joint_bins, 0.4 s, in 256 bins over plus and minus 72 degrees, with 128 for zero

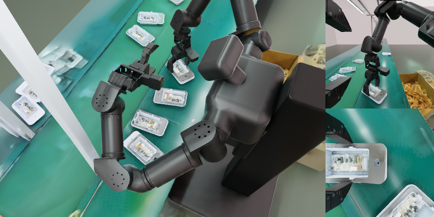R joints 43 -139 0 -117 -3 -10 29, 336 -315 27, -1 0 -100, 54 84 0, 93. L joints -67 48 -54 -115 2 -29 -44, 347 -68 388, 0 -95 -30, 0 30 -95, 108. Camera -8 586 1219, 23 -45 -86, -90 -44 -1

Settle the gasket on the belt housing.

127 128 129 125 129 132 127 208 128 128 128 128 128 128 128 255
